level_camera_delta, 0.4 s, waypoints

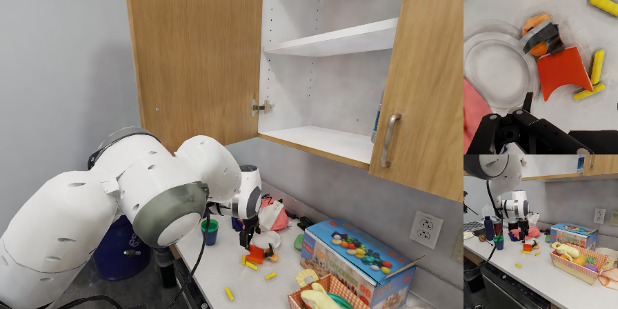R 86 601 757, 10 98 17, -53 20 -82, 88. Camera 700, 0 30 95, 100 0 0

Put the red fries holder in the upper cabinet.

R487502520472463494500
